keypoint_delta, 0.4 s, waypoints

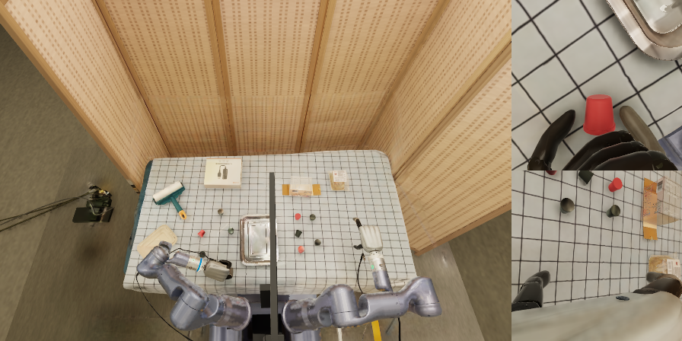R 413 1240 405, -36 83 43, -2 -47 88, 104, tips -7 68 140, -12 157 139, -25 79 102, -36 78 79, -53 79 71. L -163 1399 300, 9 99 13, 82 0 -57, 41, tips 35 90 118, 61 124 135, 54 76 86, 61 79 67, 72 81 52. Camera 1416, -2 86 51, 100 2 0

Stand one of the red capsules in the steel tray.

L500502498477499516524500484t496504494i500492498
